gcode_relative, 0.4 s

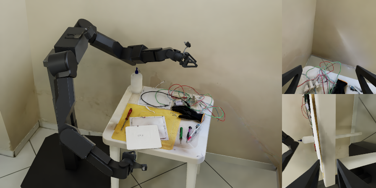R 374 -340 0, 19 94 -28, -9 -26 -96, 31. L 693 167 303, 94 -9 -33, 0 -97 26, 99. Camera 550 -1547 1232, -9 82 -56, 99 11 0

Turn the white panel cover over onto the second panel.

T1 G91 G1 X0.9 Y0.2 Z0.8 A-0.1 B0.0 C0.3 S32.0
